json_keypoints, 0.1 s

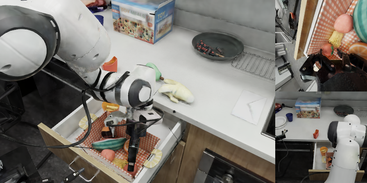R 469 -37 87, -43 -35 -83, 56 62 -55, 63. Camera 222 -388 811, 46 59 -66, 79 -61 0
{"arm": {"points": [520.5, 5.8, 186.7, 445.5, -62.2, 110.1, 491.9, -11.3, 64.2]}}

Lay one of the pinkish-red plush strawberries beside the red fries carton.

{"arm": {"points": [513.4, -0.1, 172.9, 438.4, -68.6, 96.7, 484.9, -17.5, 50.3]}}
